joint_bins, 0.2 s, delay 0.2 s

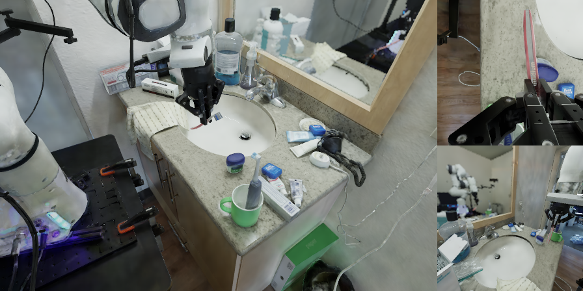R joints 4 -21 -10 -154 -14 138 83, 409 -63 198, 8 -11 -99, 98 19 6, 11. Camera 177 -518 597, 37 62 -70, 87 -50 1

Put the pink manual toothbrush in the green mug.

115 122 143 122 80 129 161 0
